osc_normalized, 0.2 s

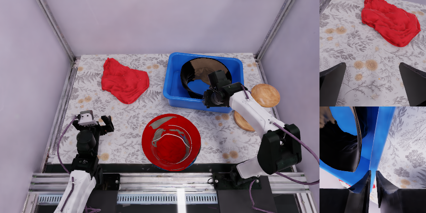R 337 -183 158, 46 -3 -89, -89 0 -46, 10. L 259 308 128, 99 7 -14, 9 -98 15, 92. Camera -186 16 976, 51 1 -86, 0 -100 -2

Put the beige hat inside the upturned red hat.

[0.043, -0.006, -0.006, -0.002, 0.004, -0.039, 0.79, 0.000, 0.000, 0.000, 0.000, 0.000, 0.000, -1.00]
